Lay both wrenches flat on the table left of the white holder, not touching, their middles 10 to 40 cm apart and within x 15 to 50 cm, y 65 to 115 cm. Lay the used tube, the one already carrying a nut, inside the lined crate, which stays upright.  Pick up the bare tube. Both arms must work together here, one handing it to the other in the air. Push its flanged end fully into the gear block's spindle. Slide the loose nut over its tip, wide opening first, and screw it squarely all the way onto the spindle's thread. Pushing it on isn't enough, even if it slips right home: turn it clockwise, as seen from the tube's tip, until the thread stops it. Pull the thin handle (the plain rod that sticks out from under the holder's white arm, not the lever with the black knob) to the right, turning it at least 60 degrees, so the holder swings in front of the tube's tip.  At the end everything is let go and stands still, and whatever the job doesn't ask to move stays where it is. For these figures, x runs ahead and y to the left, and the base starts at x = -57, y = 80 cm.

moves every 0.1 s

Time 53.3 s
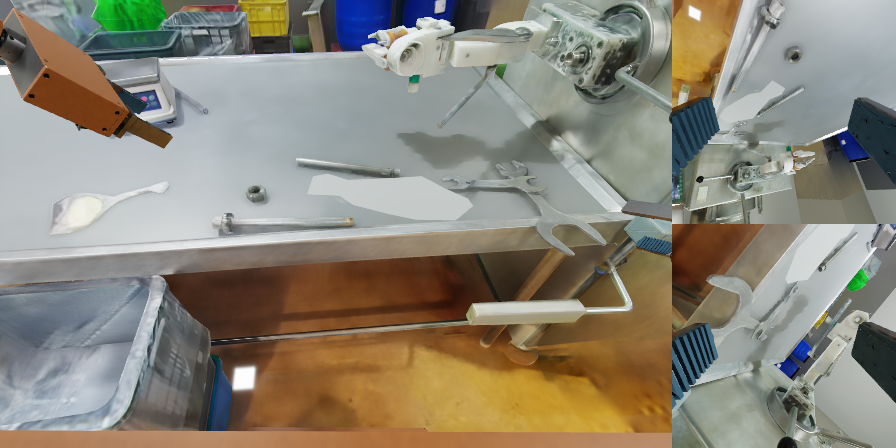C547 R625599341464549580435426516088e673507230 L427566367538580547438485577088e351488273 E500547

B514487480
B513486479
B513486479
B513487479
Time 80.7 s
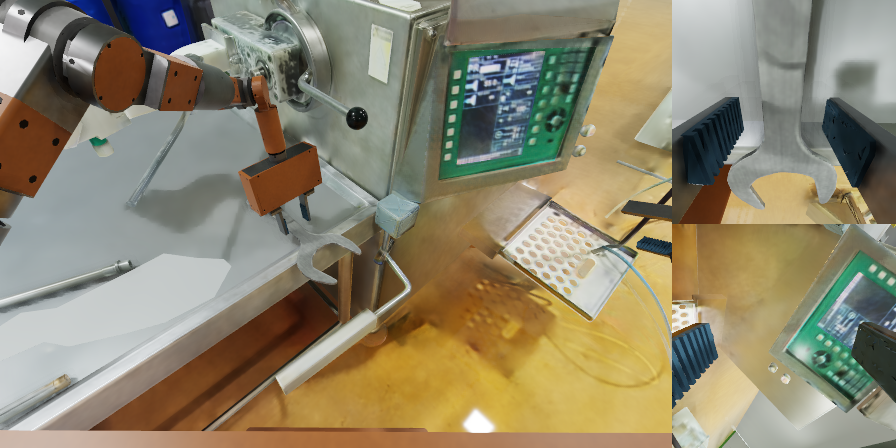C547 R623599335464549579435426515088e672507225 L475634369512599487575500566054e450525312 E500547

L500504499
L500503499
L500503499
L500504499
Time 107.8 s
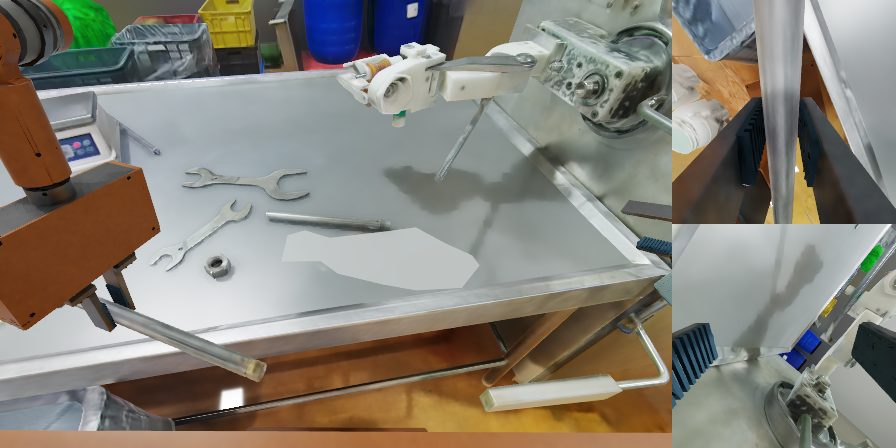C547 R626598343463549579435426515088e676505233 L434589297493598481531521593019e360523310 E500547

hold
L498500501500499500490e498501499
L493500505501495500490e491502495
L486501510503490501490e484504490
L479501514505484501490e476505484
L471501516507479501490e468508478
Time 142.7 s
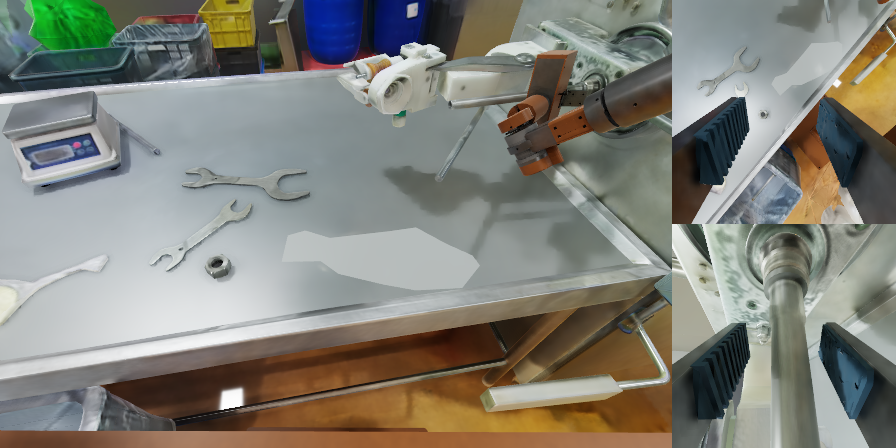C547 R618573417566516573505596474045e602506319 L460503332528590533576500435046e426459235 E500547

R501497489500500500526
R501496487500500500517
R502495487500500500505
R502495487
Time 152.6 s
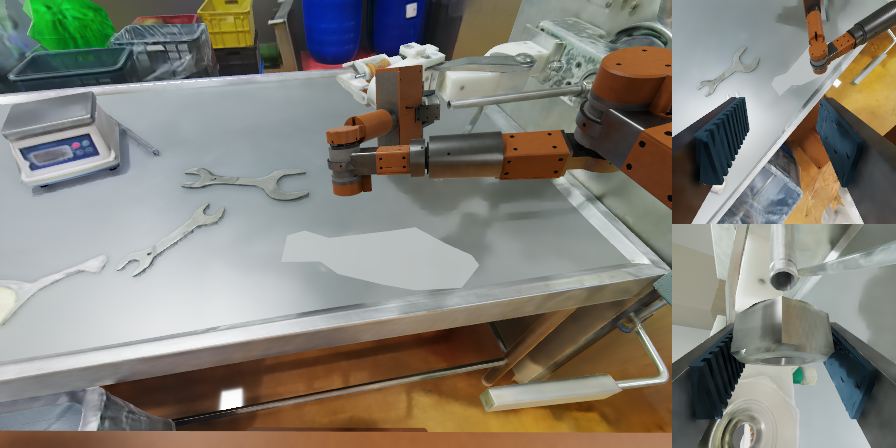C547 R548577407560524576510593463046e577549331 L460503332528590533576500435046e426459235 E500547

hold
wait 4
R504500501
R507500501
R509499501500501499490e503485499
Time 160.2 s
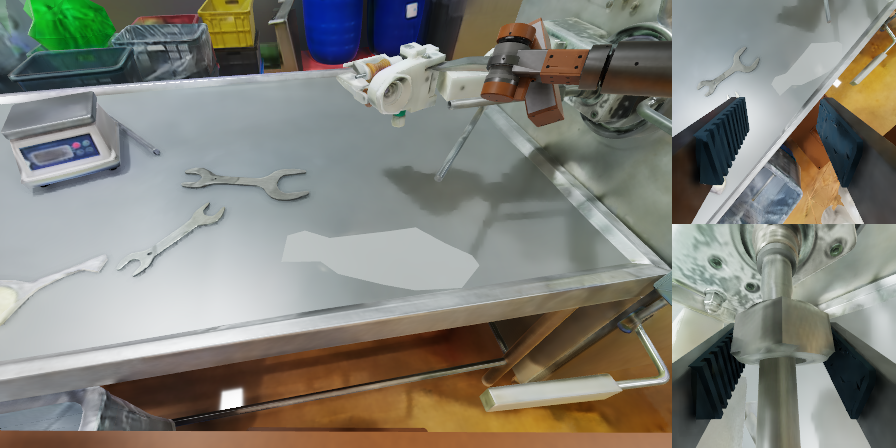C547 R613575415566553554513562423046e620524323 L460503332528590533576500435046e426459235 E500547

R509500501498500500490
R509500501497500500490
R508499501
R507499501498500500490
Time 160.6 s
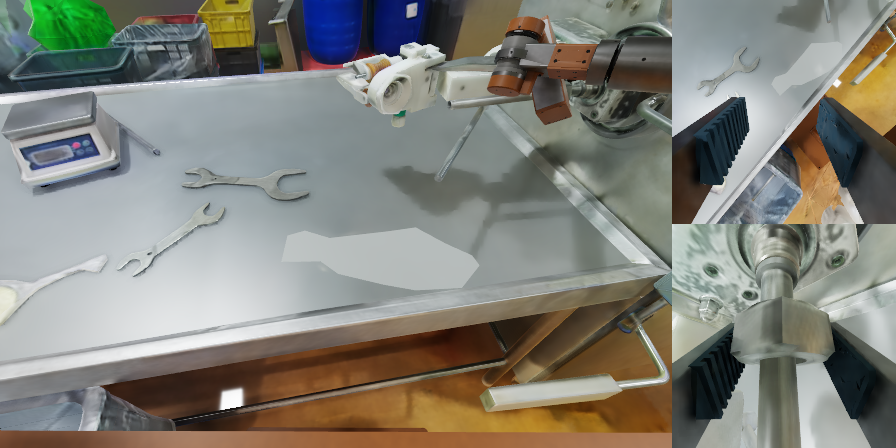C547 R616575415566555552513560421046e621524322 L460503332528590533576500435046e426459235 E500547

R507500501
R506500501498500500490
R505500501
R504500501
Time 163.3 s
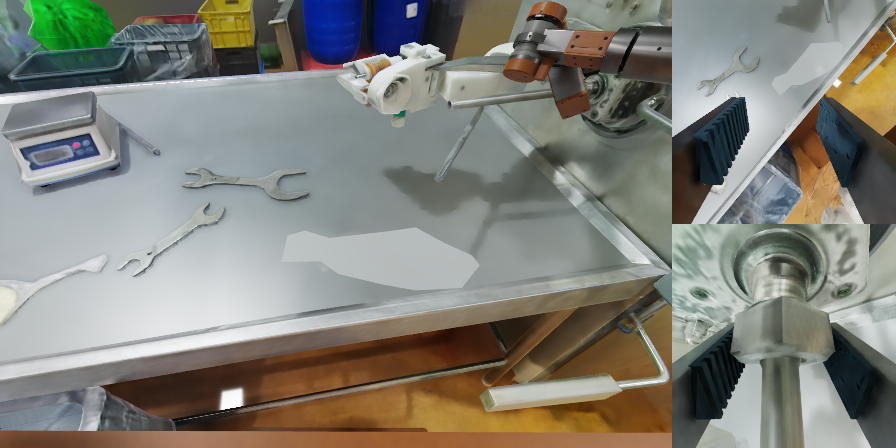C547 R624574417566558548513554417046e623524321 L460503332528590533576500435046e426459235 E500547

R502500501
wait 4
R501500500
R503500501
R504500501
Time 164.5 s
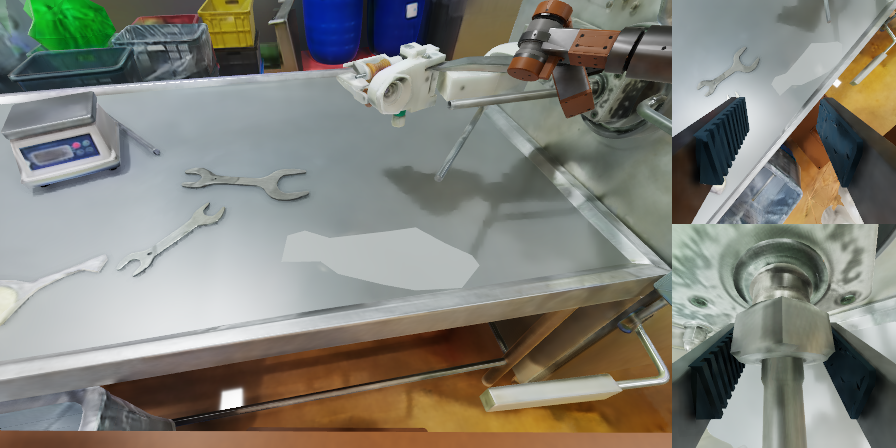C547 R626574417566558548513554417046e624524321 L460503332528590533576500435046e426459235 E500547

R502500501
R502500501
R503500500
R503500500
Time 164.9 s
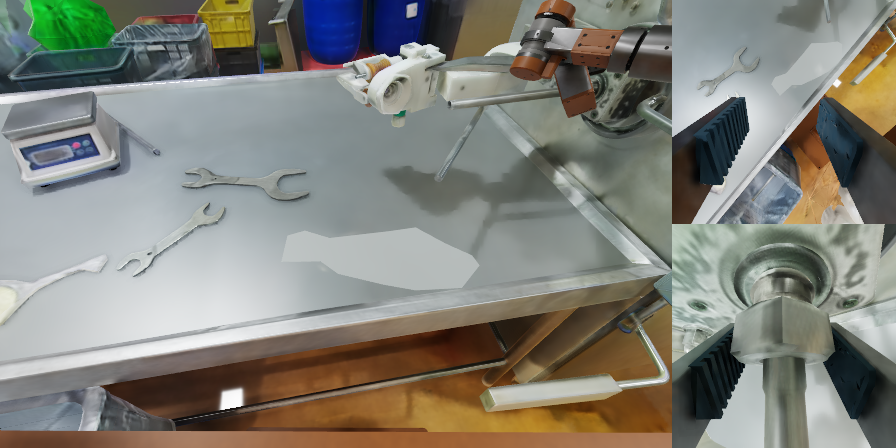C547 R626574418565558548513554417046e625524321 L460503332528590533576500435046e426459235 E500547

R502500500
R502500500
R503500501
R503500501
R503500500
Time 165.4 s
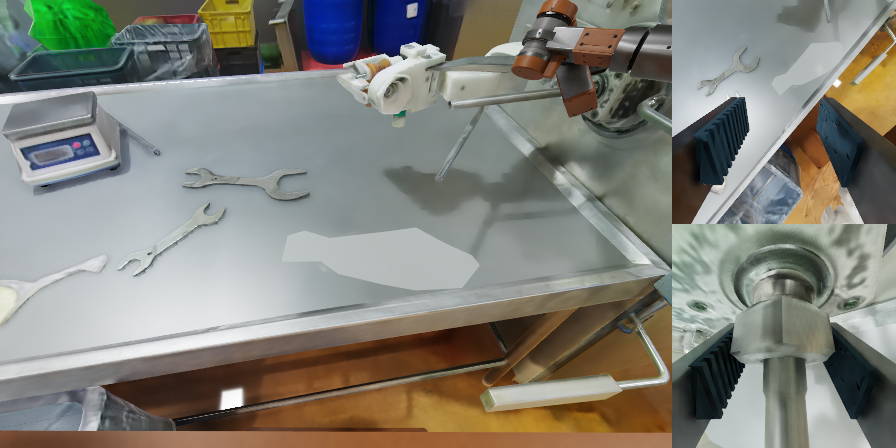C547 R627574418565558548513554417046e625524321 L460503332528590533576500435046e426459235 E500547

R500500500
R500500500
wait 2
R501500500506500501507
R501499499512500502500
R501499499514500502500
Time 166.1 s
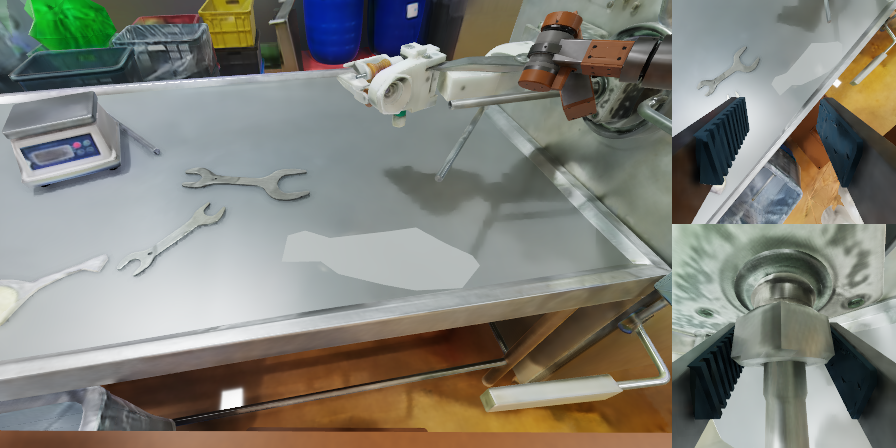C547 R627574418564553555512563424046e630525319 L460503332528590533576500435046e426459235 E500547

R501499500514500502500
R501500500514500502500
R501501499514500502500
R501501500514500502500
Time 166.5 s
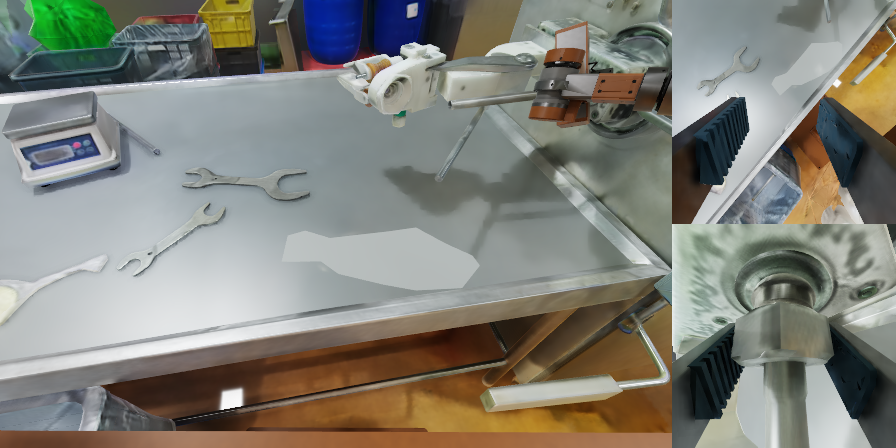C547 R627574418563544564511577437046e635526317 L460503332528590533576500435046e426459235 E500547

R501500500513500502500
R501500500513500502500
R501500500514500502500
R501501500514500502500
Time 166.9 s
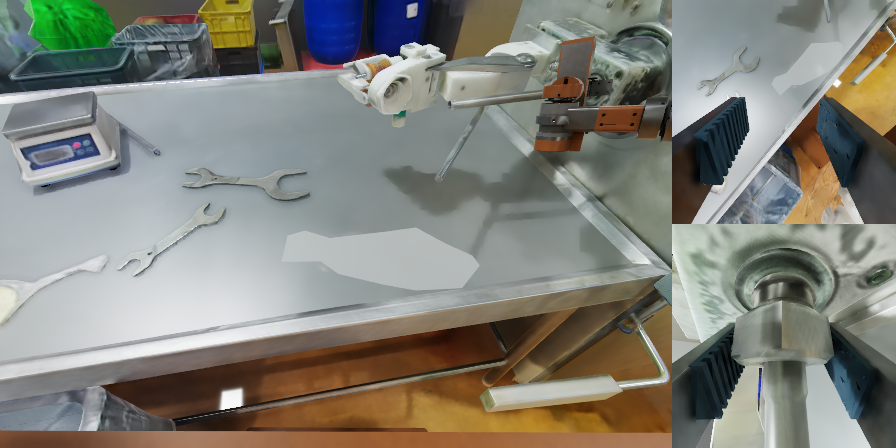C547 R627573418561530573508590457046e639530316 L460503332528590533576500435046e426459235 E500547

R501501500514500502500
R501501500514500502500e497496501
R501501500514500503500e494492502
R501498500514500502500
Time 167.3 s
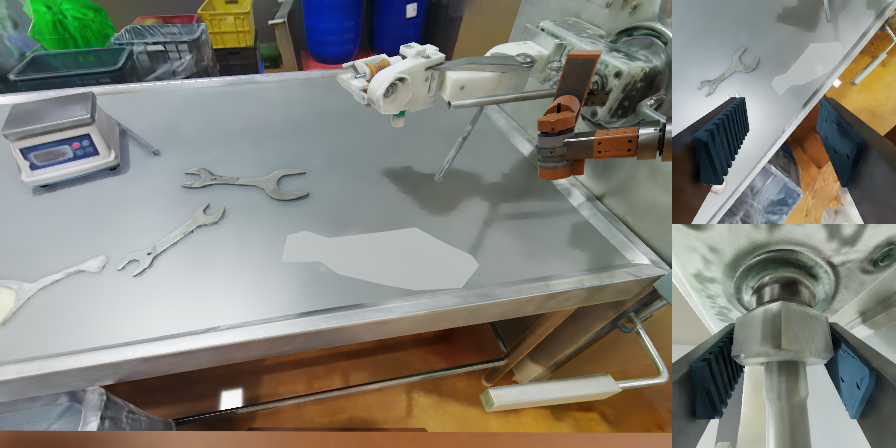C547 R627573419560516579504597477046e638531317 L460503332528590533576500435046e426459235 E500547

R501500500513500502500
R502501500513500502500e491500505
R502501500514501502500e486494507
R501498500514500501500
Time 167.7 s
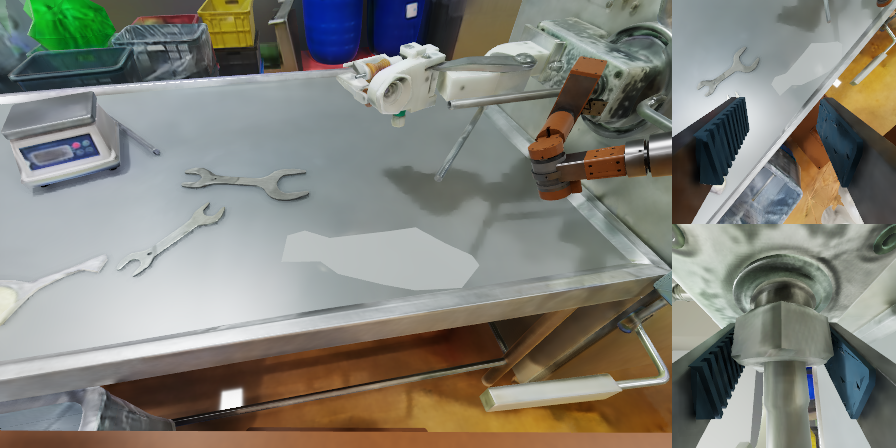C547 R628573419560503580500600496046e636531318 L460503332528590533576500435046e426459235 E500547

R499500500514500501500
R499500500514500501500e475494511
R499499500514500502500e475496511
R499499500514500502500
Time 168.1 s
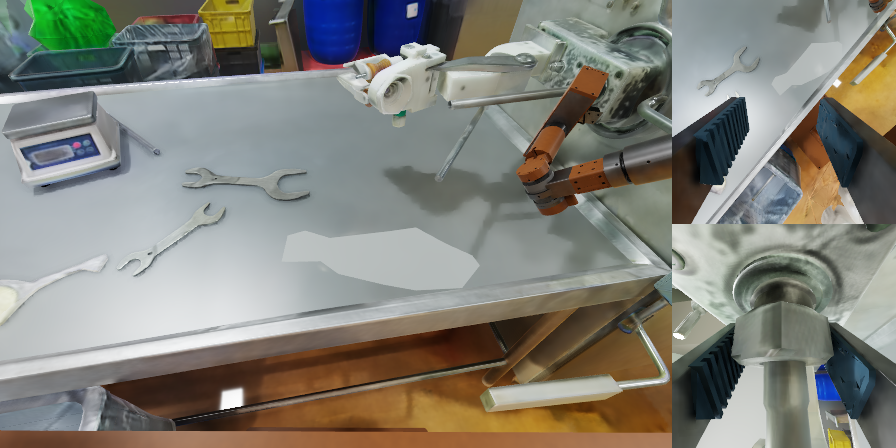C547 R628572418561486578497598519046e626530323 L460503332528590533576500435046e426459235 E500547

R499500501514500501500
R499500500514500501500e479508510
R499500500514499502500e479509509
R498500501514499502500
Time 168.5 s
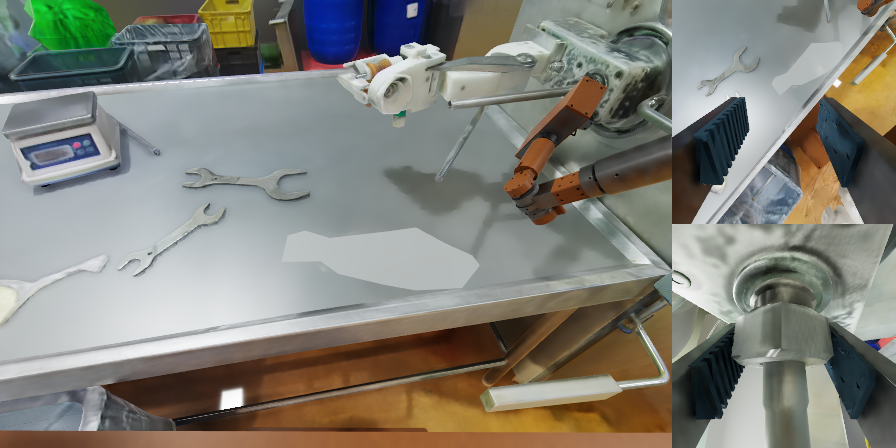C547 R628572418561474575495593537046e619534326 L460503332528590533576500435046e426459235 E500547

R499500500514500502500
R500501500514500502500
R500501500514500502500e479514508
R500500499514500502500e478514508
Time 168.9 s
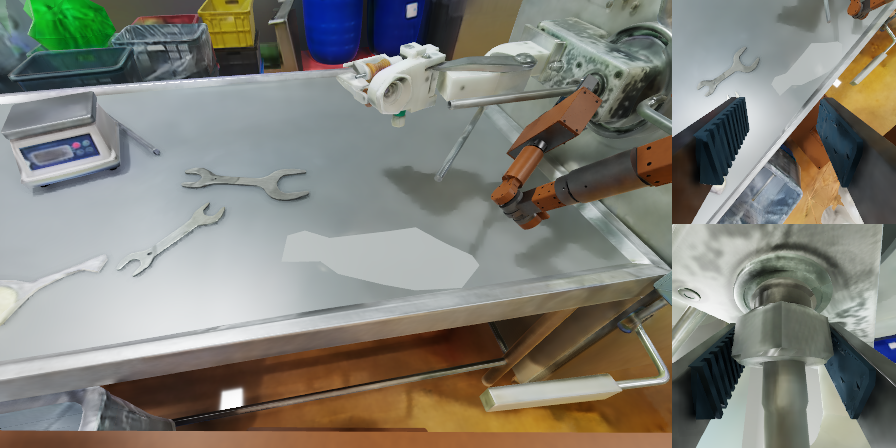C547 R628572418562459567491581558046e612542330 L460503332528590533576500435046e426459235 E500547

R497499500514499502500
R499501500508500501500
hold
hold
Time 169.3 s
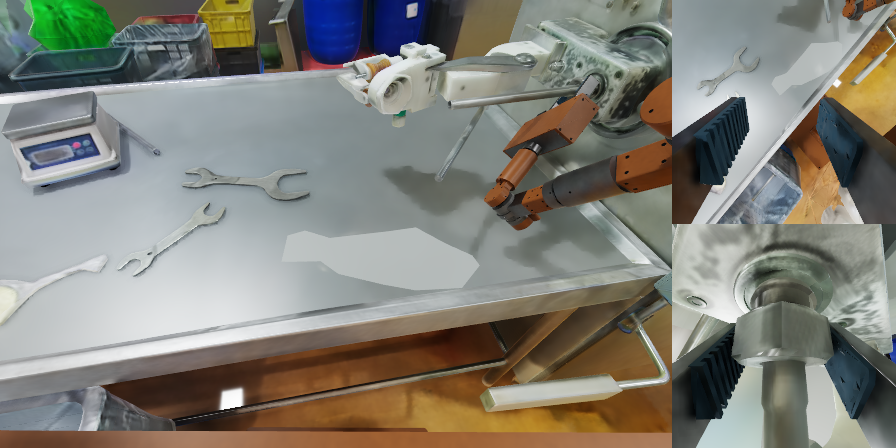C547 R628572418563453562491575566046e609547331 L460503332528590533576500435046e426459235 E500547

hold
hold
R500500500500500500524
R500500500500500500524
R500500500500500500516
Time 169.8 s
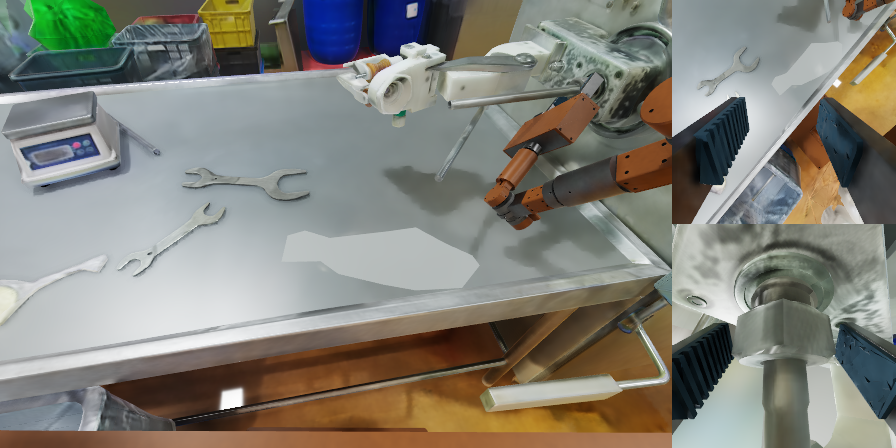C547 R628571418563453562491575566067e609547331 L460503332528590533576500435046e426459235 E500547

hold
hold
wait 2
R500500500492500499500
R500500501485500498500
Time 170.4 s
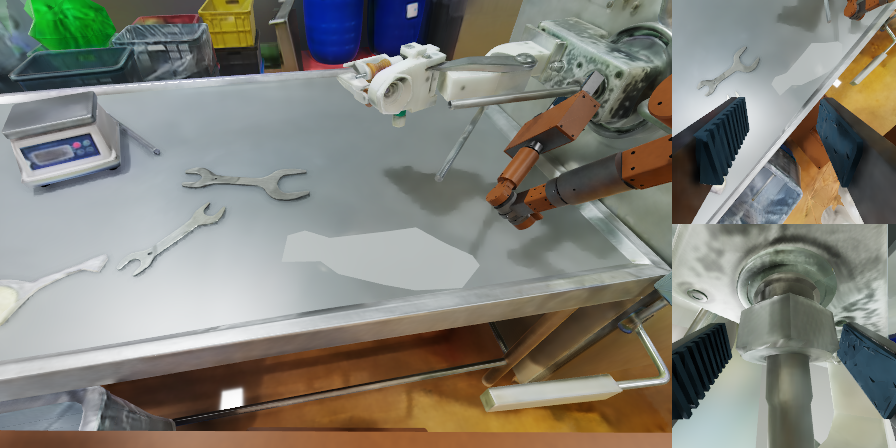C547 R628571418562457565492579560069e610543330 L460503332528590533576500435046e426459235 E500547

R500498501483500498500
R499499500483499497500e490460494
R500499500483499497500e483458493
R497496501484499497500
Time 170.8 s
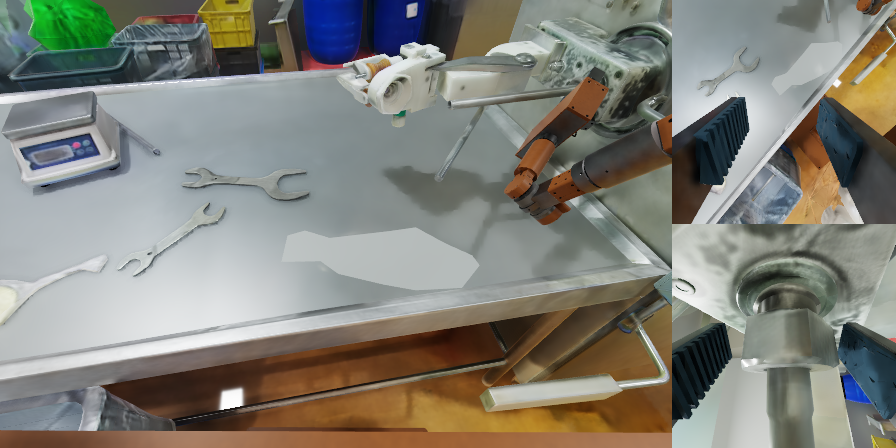C547 R628571418561473575495593538069e608527327 L460503332528590533576500435046e426459235 E500547

R498497500484500497500
R499498500483500497500
R499498500483500497500e492467487
R499498500483500498500e492468487
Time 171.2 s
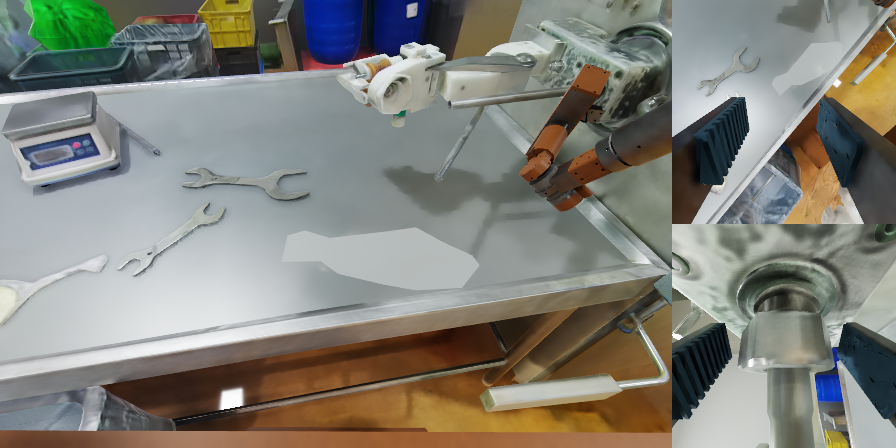C547 R629572418561491579499599512069e607515323 L460503332528590533576500435046e426459235 E500547

R497497500483499497500
R499498500484499497500
R500499500484500498500
R499498500483500498500
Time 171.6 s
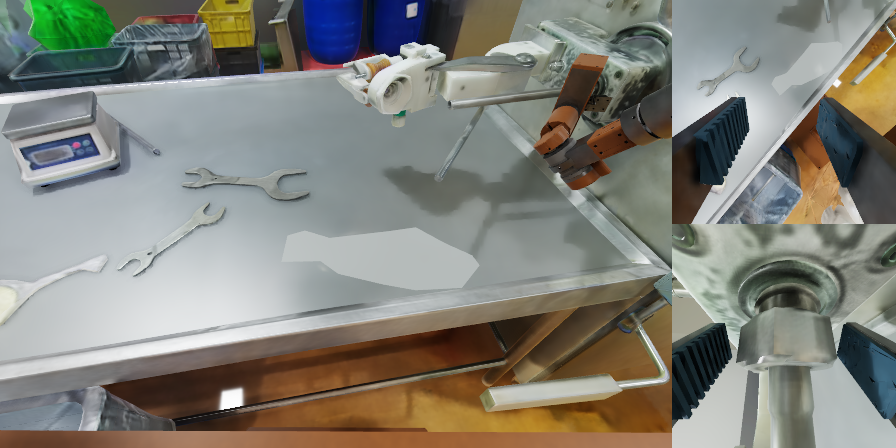C547 R629572418560507579503599489069e606505318 L460503332528590533576500435046e426459235 E500547

R499498500483499497500
R499498500484499497500
R499498500491500499495
R499497500498500500495
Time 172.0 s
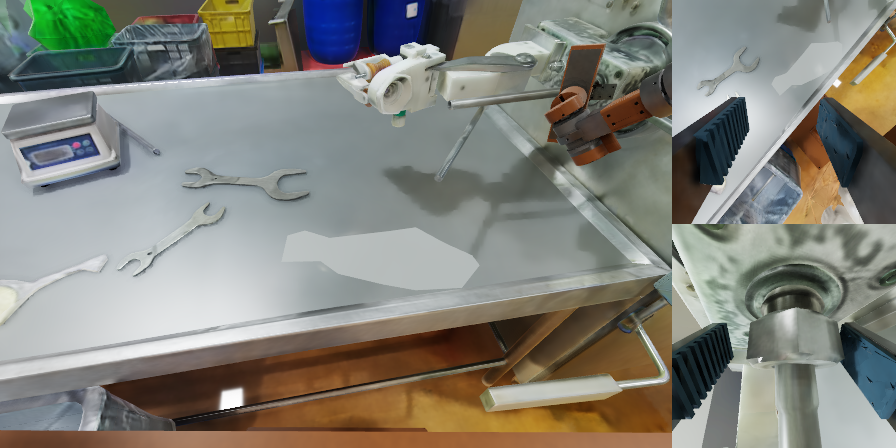C547 R628571418560522577506595469066e605498313 L460503332528590533576500435046e426459235 E500547

R500499500500500500494
R500500500500500500494
R500500500500500500494
R500500500500500500494
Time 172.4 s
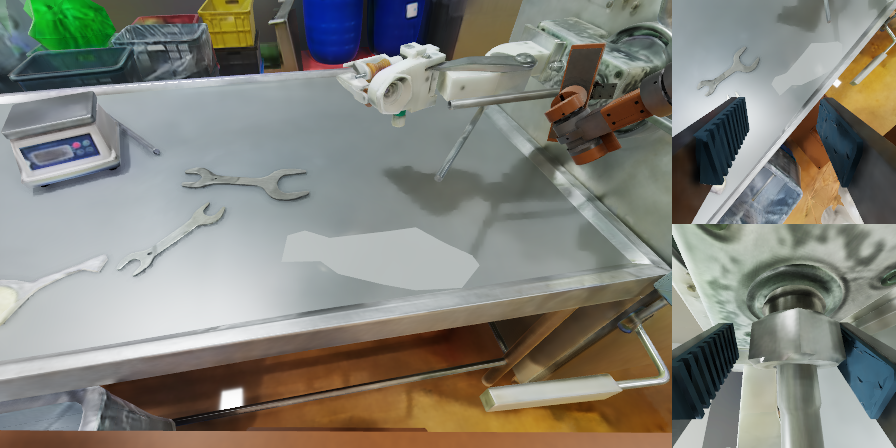C547 R628571418560522577505595469059e605498313 L460503332528590533576500435046e426459235 E500547

R500501500500500500494
R500501500500500500494
R500500500500500500494
R500500500500500500494
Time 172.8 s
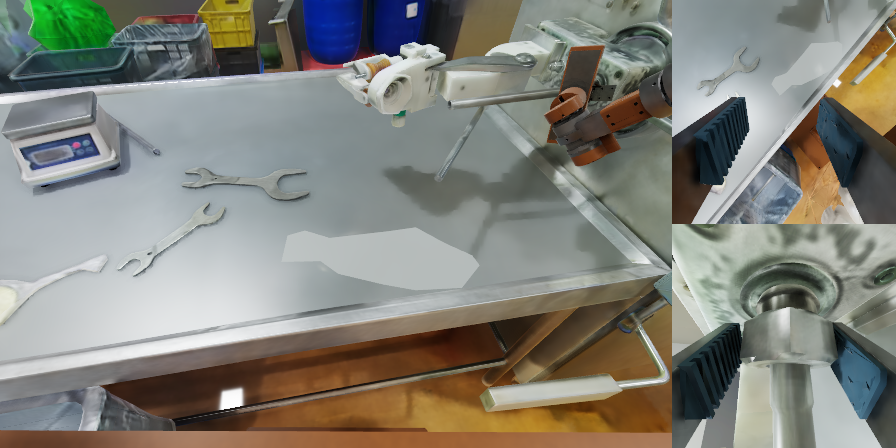C547 R628572418560523577505595468051e605498313 L460503332528590533576500435046e426459235 E500547

R500500500500500500494
R500500500500500500494
R500500500500500500494
R500500500500500500494
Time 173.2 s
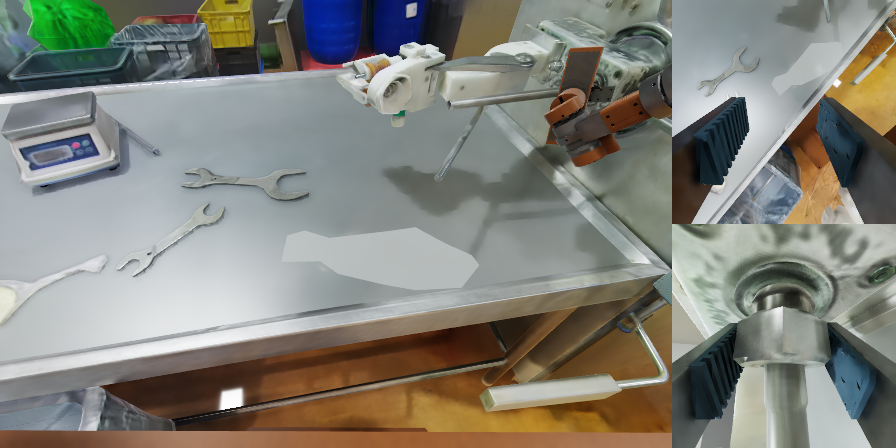C547 R628573418560523577505594467046e605498313 L460503332528590533576500435046e426459235 E500547

R500500500500500500495
R500500500500500500495
R500500500500500500507
hold
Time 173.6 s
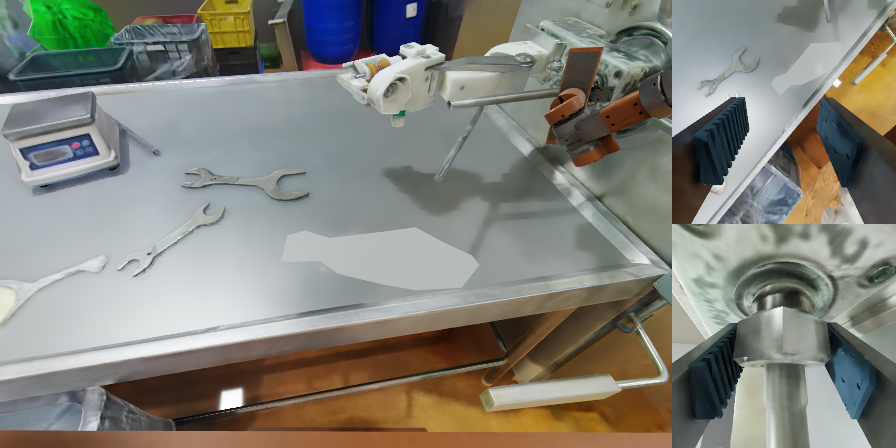C547 R628573418560523577505594467046e605499314 L460503332528590533576500435046e426459235 E500547

hold
hold
R500500500506500501500
R500500500512500502500
R501501500514500502500
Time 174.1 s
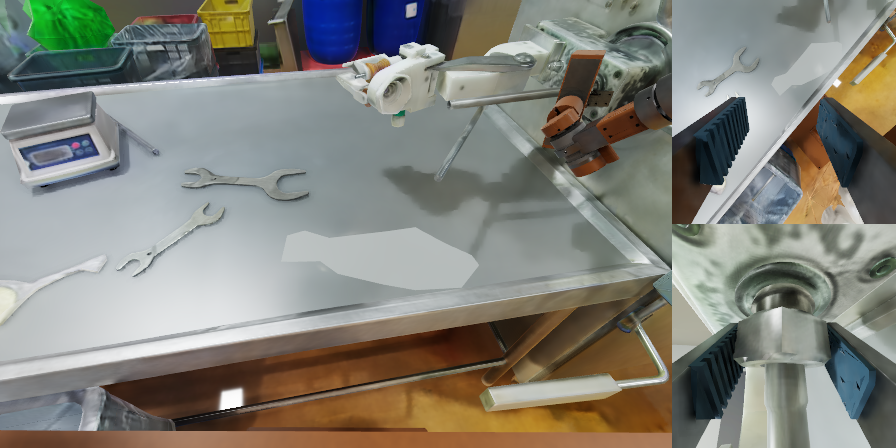C547 R628573418560515579503598478046e606501315 L460503332528590533576500435046e426459235 E500547

R500501500514500502500
R500501500513500502500
R500501500513500502500
R500501500514500502500
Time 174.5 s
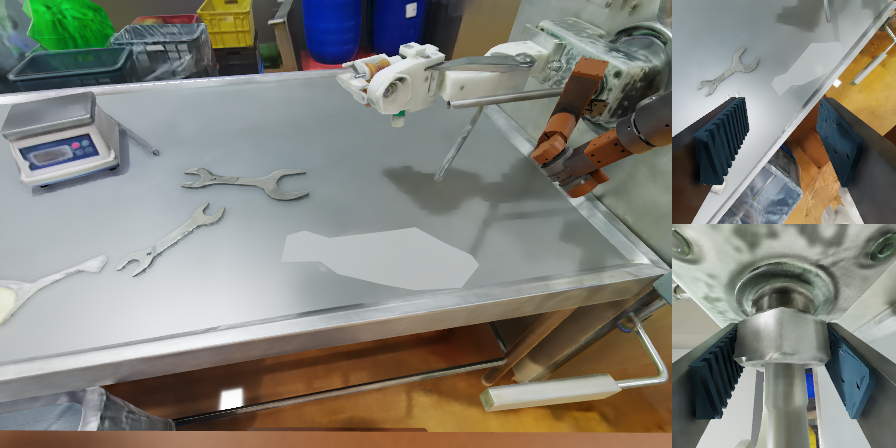C547 R628573418559501581501600499046e606509320 L460503332528590533576500435046e426459235 E500547

R500501500514500502500
R500501500514500502500
R500501500514500502500
R500501500514500503500
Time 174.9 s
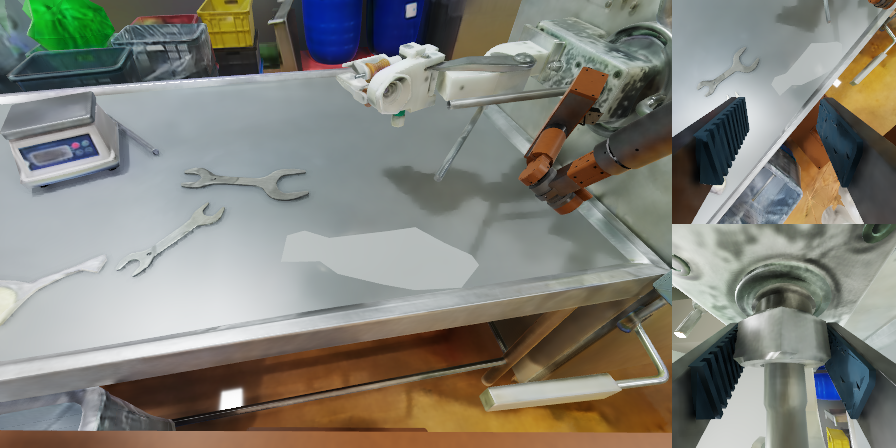C547 R628572418560486579498598519046e606518324 L460503332528590533576500435046e426459235 E500547

R500502500514500503500
R500501500514500503500e488521510
R499501500514500502500e485520509
R498500501515499502500
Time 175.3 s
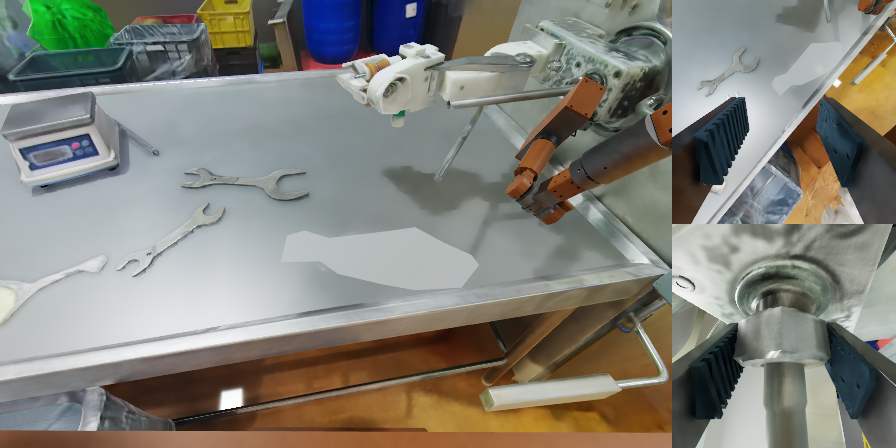C547 R628572418561472574495592539046e602527328 L460503332528590533576500435046e426459235 E500547

R499501500514499503500
R500501500514500503500
R500500500515500502500e486524507
R500501500515499502500e485523506
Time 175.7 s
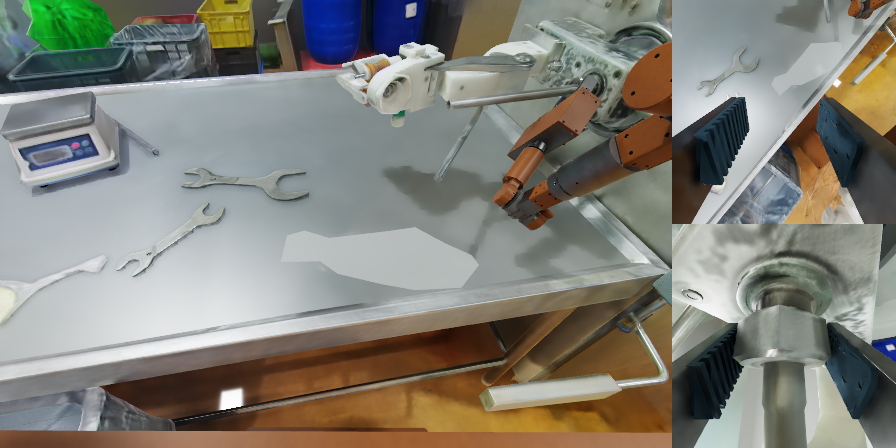C547 R628572418562459567494582556048e599536331 L460503332528590533576500435046e426459235 E500547

R498500500515498503500
R499501500510498504507
R500501500504499502500
R500500500502499502507
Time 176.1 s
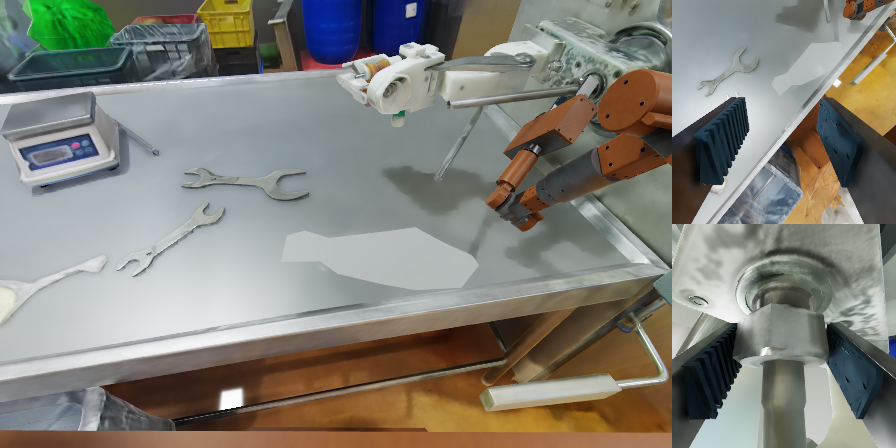C547 R628572418562453563492576564050e598542332 L460503332528590533576500435046e426459235 E500547

hold
hold
R500500500501499501520
R500500500501499501520
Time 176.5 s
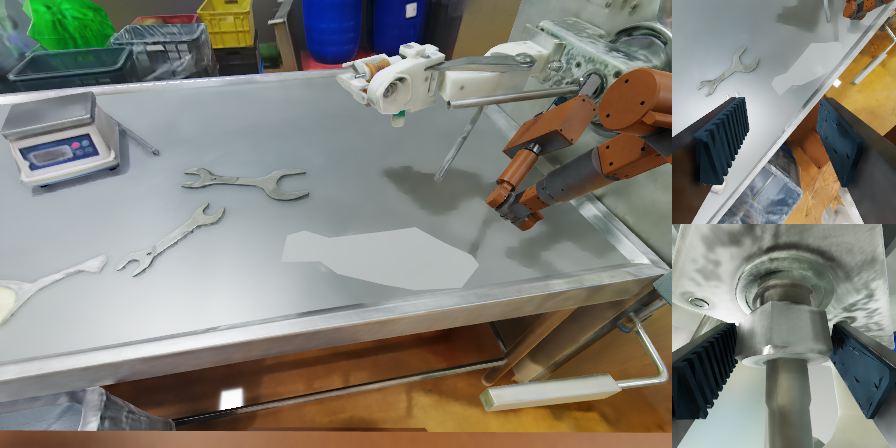C547 R628571418562453563489574566063e597542332 L460503332528590533576500435046e426459235 E500547

R500500500499501499512
hold
hold
hold
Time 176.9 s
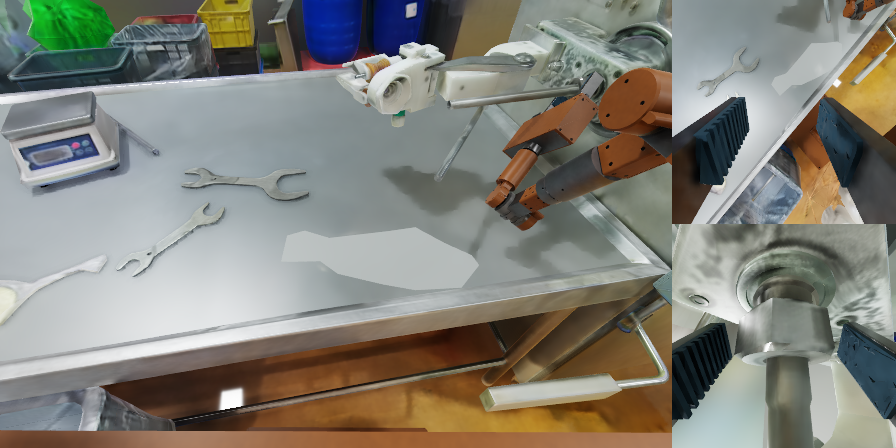C547 R627571418562453563490575566069e597542332 L460503332528590533576500435046e426459235 E500547

hold
R499504496
R499508491
R499510489
R500510489
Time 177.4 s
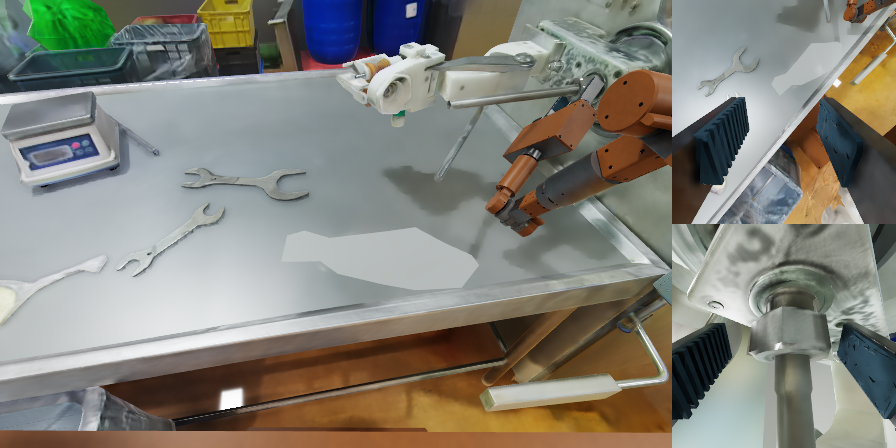C547 R627573415562452562491574566069e597542332 L460503332528590533576500435046e426459235 E500547

R499510490
R499510490e493502501
R499509491e493501501
R490493487494499499500
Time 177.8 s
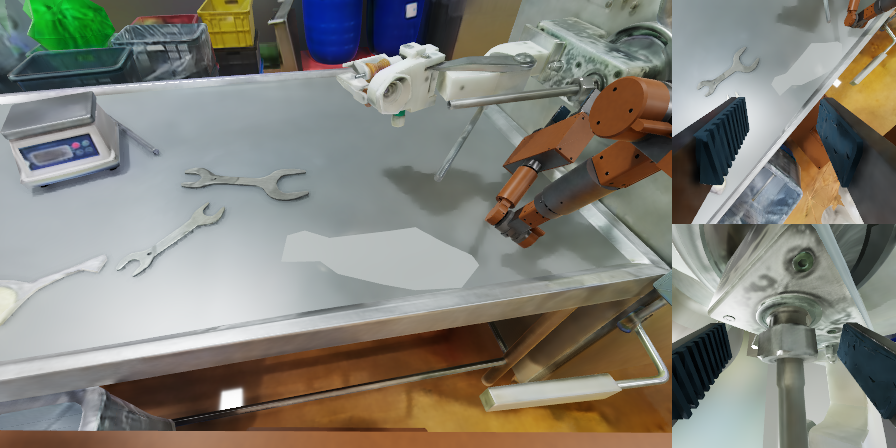C547 R627576411562452562491574566069e596543332 L460503332528590533576500435046e426459235 E500547

R483480482489500499500
R478465482487500498500
R476461483486499498500
R476457484486499498500
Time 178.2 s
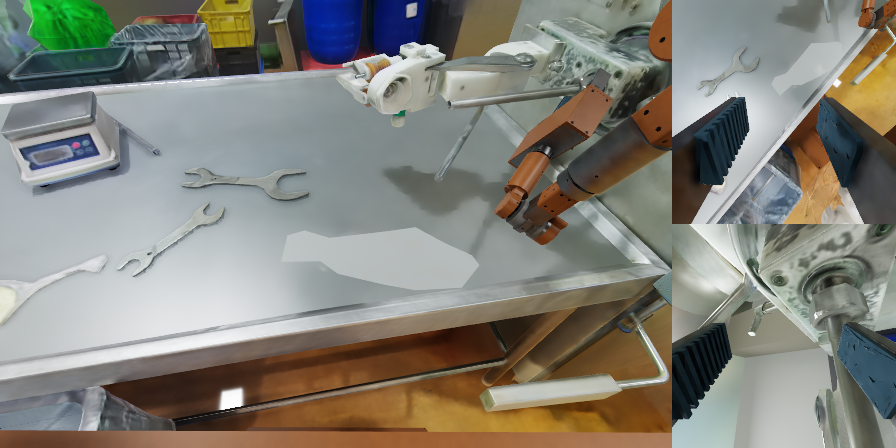C547 R618563402561465572493587548069e593519325 L460503332528590533576500435046e426459235 E500547

R476457484486500498500
R476457484486500498500
R475457484486500498500
R475457483486500497500e500448459
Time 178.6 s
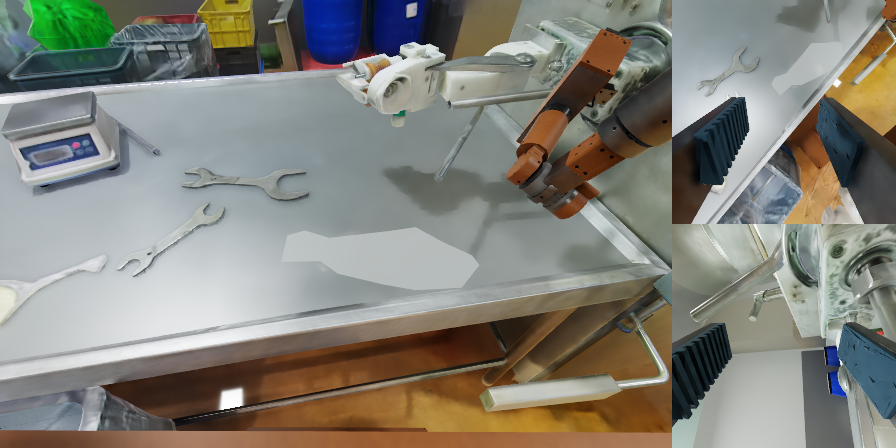C547 R609549396561478577496595530069e589497313 L460503332528590533576500435046e426459235 E500547

R475457483486499498500e504452456
R486474490493499499500
R496489497
hold
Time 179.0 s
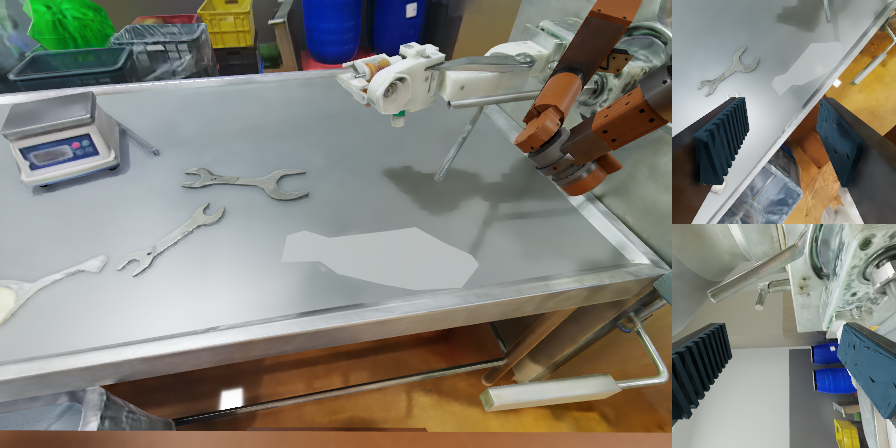C547 R603538392559486579499598518069e590484302 L460503332528590533576500435046e426459235 E500547

hold
hold
R498504501500501503500e501502501
R492512505501502510500e501507507
R484524509501504520500e502513513
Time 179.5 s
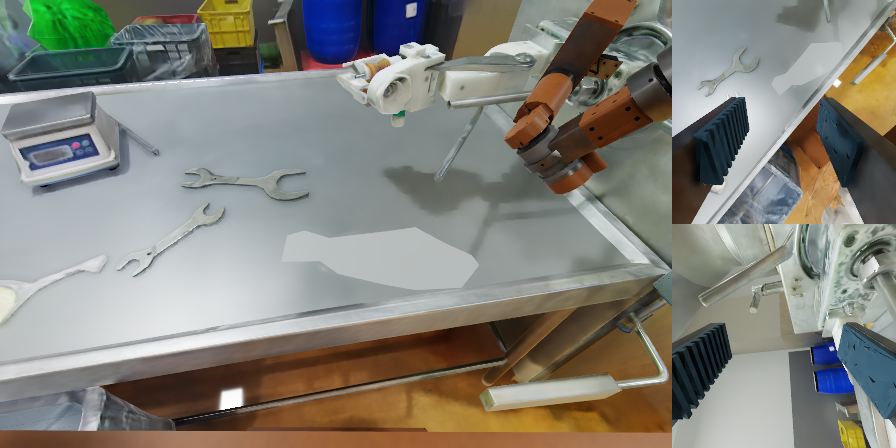C547 R601540393561490578493598518069e590485303 L460503332528590533576500435046e426459235 E500547

R476536510501507529500e503520518
R468546508500511536500e503526522
R462555503497514540500e503530524
R455560498494516543500e503532524
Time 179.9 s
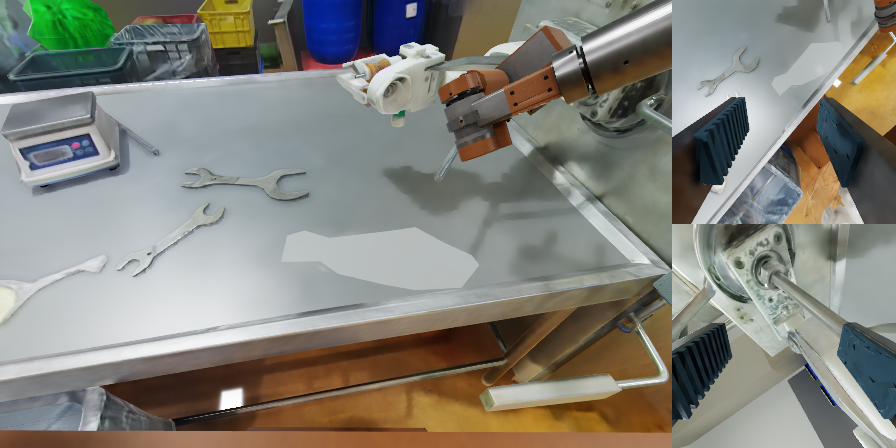C547 R586563395569532565443579523069e591497313 L460503332528590533576500435046e426459235 E500547

R450560491492518544500e503533522
R446555486490518542500e503532520
R446546483488517538500e502530517
R452535482487516532500e501526514
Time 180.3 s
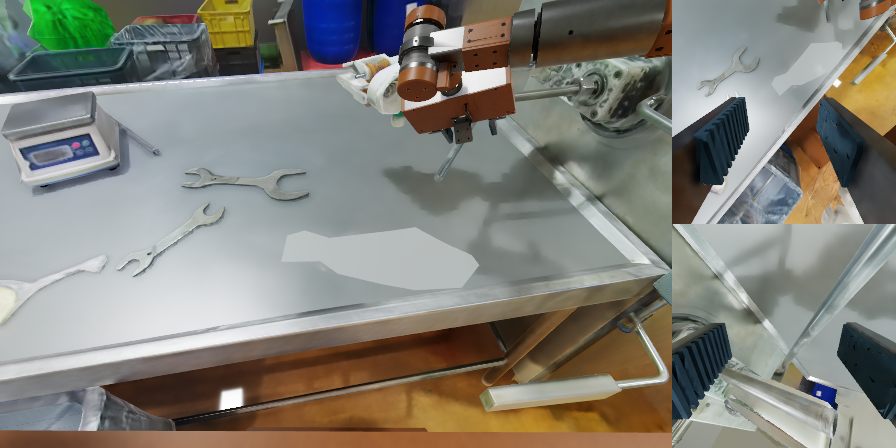C547 R564584389550577540414539533069e592509321 L460503332528590533576500435046e426459235 E500547

R462523485489512523500e500520510
R477512491494507514500e500512506
R491505497498503505500e500505502
hold
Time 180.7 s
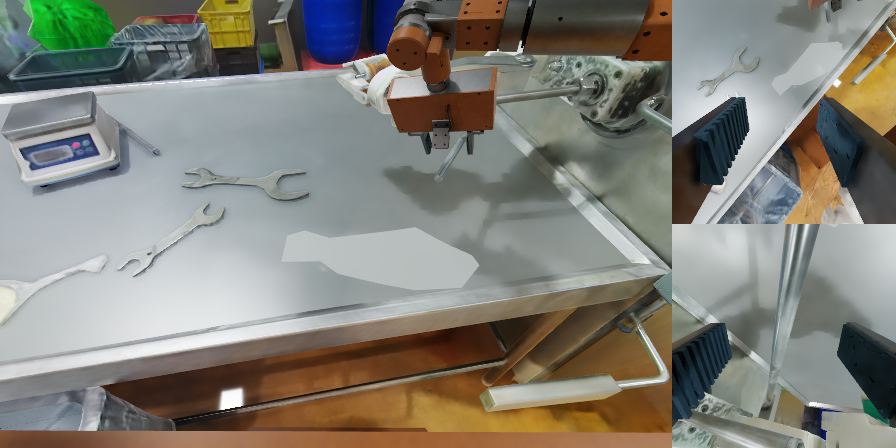C547 R556589386539587529412527539069e593514323 L460503332528590533576500435046e426459235 E500547

hold
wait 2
R503505502500500500495
R506511503500500500495
R506511503500500500494
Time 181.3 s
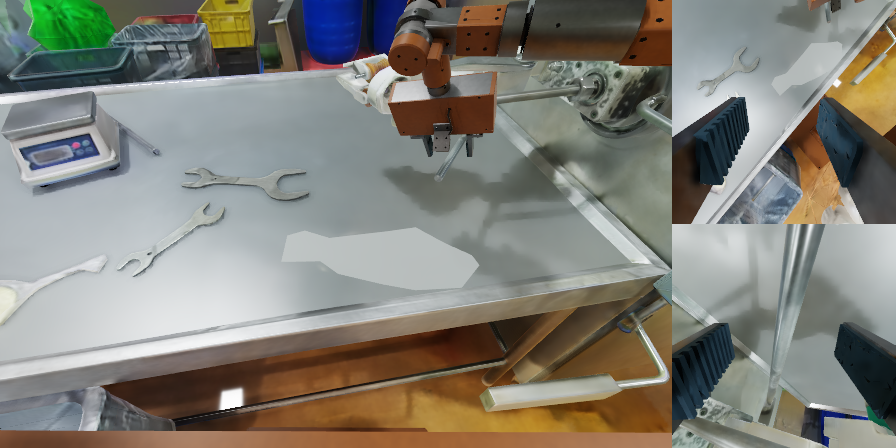C547 R557590386540587529412527539065e593515324 L460503332528590533576500435046e426459235 E500547

R505511503500500500494
R505512504500500500494
R506513504500500500494
R506513504500500500494
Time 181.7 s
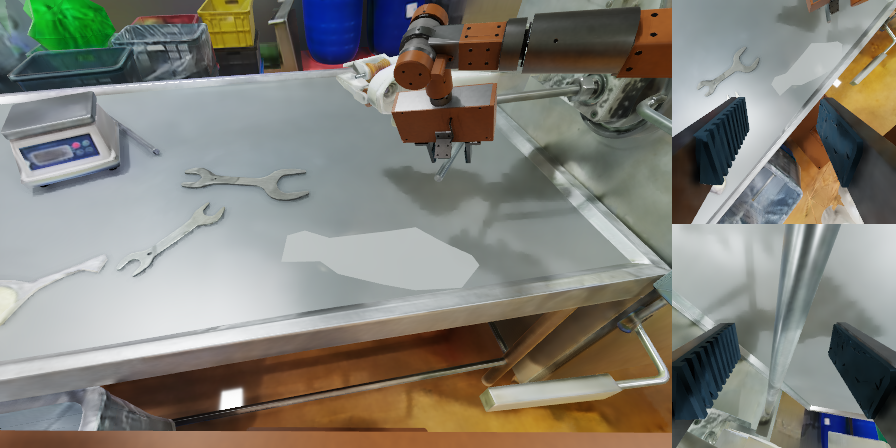C547 R560596388540587529412527539057e595518325 L460503332528590533576500435046e426459235 E500547

R504509503500500500494
R507504498499498499494
R511501495499496499494
R513500494499496499494
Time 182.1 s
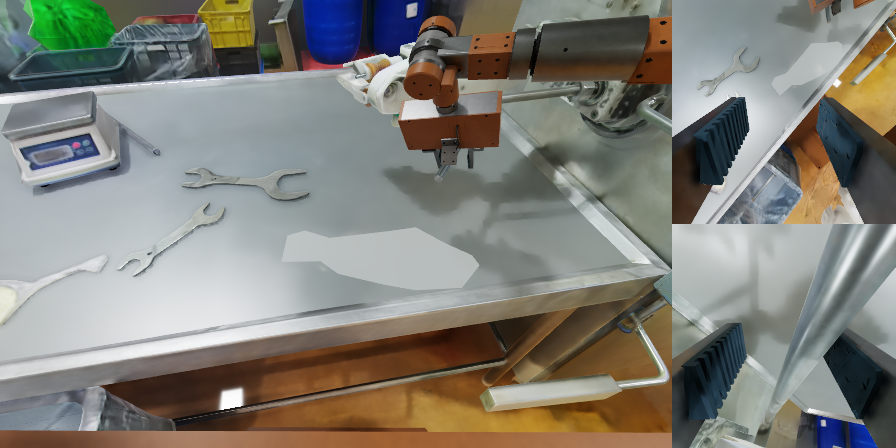C547 R563598387539587529411528535049e599518325 L460503332528590533576500435046e426459235 E500547

R514499494499496498494
R514499494499495498494
R514499494499495498494
R513499494499496498494
